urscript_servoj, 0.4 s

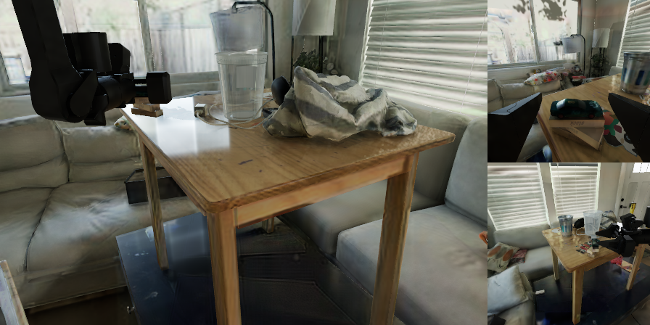R joints 24 126 39 85 -18 -1, 415 243 74, 74 67 -3, 67 -74 0, 86. Camera 108 -440 182, 62 68 -39, 74 -68 -1
servoj([0.4171, 2.1910, 0.6723, 1.4875, -0.3192, -0.0112])
rq_move(0)

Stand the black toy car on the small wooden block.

servoj([0.4070, 2.0888, 0.5972, 1.4602, -0.3356, -0.0119])
